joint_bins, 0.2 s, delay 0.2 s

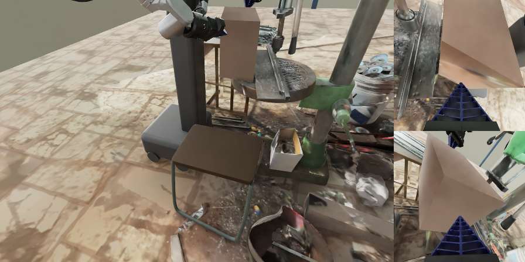R joints 22 -86 28 -122 3 -35 -89, 199 -157 235, 30 91 -30, 85 -11 52, 0. L joints 16 59 19 -119 107 89 145, 192 247 243, -4 -72 -69, -92 -24 30, 0. Camera 490 -1086 498, -34 69 -64, 91 40 -6

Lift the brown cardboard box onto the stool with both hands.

121 133 134 123 132 139 131 0 124 127 122 123 125 124 121 0
